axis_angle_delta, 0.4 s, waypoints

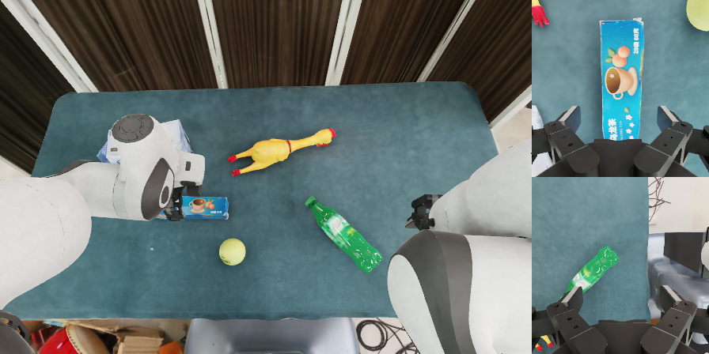R 335 -259 306, 1 1 -100, -100 2 -1, 85. L 509 218 89, 0 0 -100, -100 0 0, 85. Camera 208 -25 866, 43 4 -90, 3 -100 -3

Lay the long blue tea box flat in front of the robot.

left position: -0.3 -0.1 -5.1; rotation: 0.61 -0.60 -0.52 0.1
